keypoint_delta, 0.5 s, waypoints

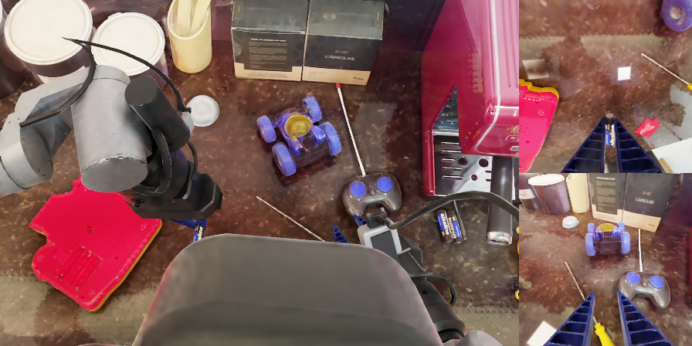R 125 863 238, -35 47 81, 92 0 40, 32. L -86 854 238, 26 96 -5, 96 -26 -7, 13. Camera 931, 0 94 34, 100 0 0

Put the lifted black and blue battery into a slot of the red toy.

R500500500496500499505500502 L415517485406509450434493463
